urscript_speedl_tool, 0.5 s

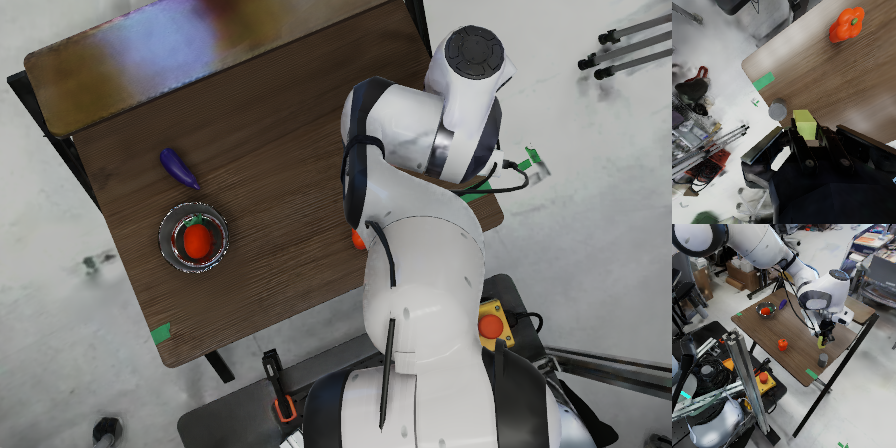R 157 1192 300, 0 100 0, -99 0 10, 30. Camera 1317, 0 99 13, 100 0 0

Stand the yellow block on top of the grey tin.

speedl(in_tool([0.005, -0.062, 0.007, 0.00, 0.00, 0.00]), a=5)
rq_move(255)
